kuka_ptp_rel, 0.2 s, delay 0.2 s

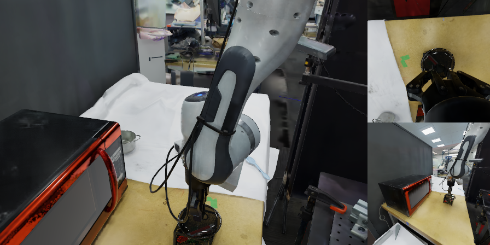R joints 15 32 -6 -138 21 168 -21, 459 37 101, -3 0 -100, -16 99 0, 31. Camera 235 544 676, 42 -78 -47, -88 -48 0

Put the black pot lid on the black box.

PTP_REL {A1 -0.05, A2 -0.06, A3 0.04, A4 -0.07, A5 -0.16, A6 0.02, A7 0.14}
GRIP(0.2)
